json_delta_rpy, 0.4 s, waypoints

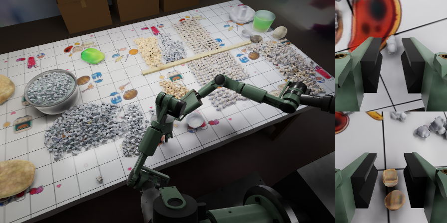R 572 174 31, 11 73 -68, 99 -8 8, 26. L 459 261 31, 0 -1 -100, -30 -95 1, 18. Camera 3 437 973, 53 -23 -82, -40 -92 0

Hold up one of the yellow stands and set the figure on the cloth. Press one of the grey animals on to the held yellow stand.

{"right": {"position": {"x": 0.0, "y": -0.4, "z": -5.3}, "rotation": {"roll": -0.1, "pitch": 0.2, "yaw": -0.1}, "grip": 0.36}, "left": {"position": {"x": -0.5, "y": 0.1, "z": -11.9}, "rotation": {"roll": 0.1, "pitch": 0.0, "yaw": 0.0}}}
